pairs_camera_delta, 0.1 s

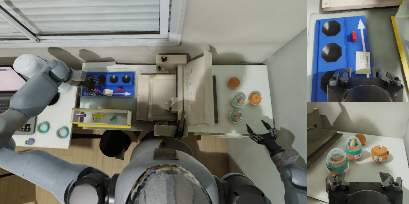R 532 110 921, -19 -70 69, 97 -25 1, 82. L -291 -67 1024, 46 24 85, -12 97 -21, 49. Camera 1002, -5 -22 -97

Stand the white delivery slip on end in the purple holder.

R: position x=+0 y=+0 z=+0 grip=-1 | L: position x=+1 y=+4 z=+5 rotation rx=-0.4 ry=-0.1 rz=+0.0 grip=-1
